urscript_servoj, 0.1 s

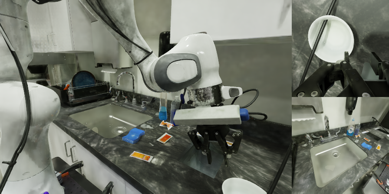R joints 15 3 -68 -139 -12 153 -44, 310 -445 123, 1 -27 -96, -2 96 -27, 40. Camera -88 -480 404, 78 56 -27, 58 -81 0
servoj([0.2670, 0.0578, -1.1917, -2.4302, -0.2059, 2.6687, -0.7728])
rq_move(139)

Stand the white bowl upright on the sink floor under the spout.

servoj([0.2439, 0.1042, -1.1660, -2.4344, -0.1201, 2.6982, -0.8377])
rq_move(140)
